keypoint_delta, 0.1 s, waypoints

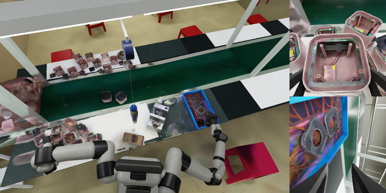R 517 1152 538, -6 42 91, -4 -91 42, 35. L -614 1146 310, -23 58 78, 96 0 28, 83. Camera 1304, 1 86 51, 100 -2 0

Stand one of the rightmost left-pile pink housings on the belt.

R500500500501504499500496503 L501485500489495499509496505
